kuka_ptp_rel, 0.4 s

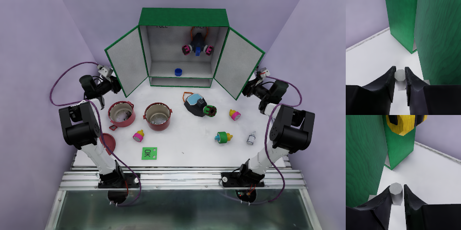R joints -22 103 55 41 -58 -7, 473 -340 162, 80 59 -9, 60 -80 0, 17. L joints 18 109 63 38 58 7, 502 316 169, 76 -65 -8, -65 -76 -1, 16. Camera -107 37 850, 49 0 -87, -1 -100 0

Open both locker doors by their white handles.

R: PTP_REL {A1 -0.09, A2 0.02, A3 -0.16, A4 0.11, A5 0.12, A6 0.20}
R: GRIP(14.3)
L: PTP_REL {A1 -0.16, A2 -0.11, A3 -0.16, A4 0.08, A5 -0.16, A6 -0.03}
L: GRIP(15.1)
